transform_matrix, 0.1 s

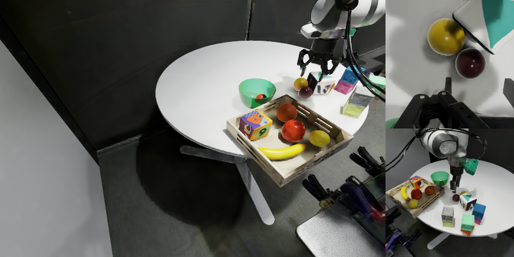R 587 -171 102, 0 0 -100, -95 -31 0, 68. Camera 145 538 554, 66 -25 -71, -42 -90 -8
matrix: 0.314 -0.949 -0.004 0.587 -0.949 -0.314 -0.002 -0.171 0.001 0.004 -1.000 0.102; gripper: 0.068

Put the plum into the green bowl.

matrix: 0.314 -0.949 -0.003 0.585 -0.949 -0.314 -0.002 -0.170 0.001 0.003 -1.000 0.073; gripper: 0.069
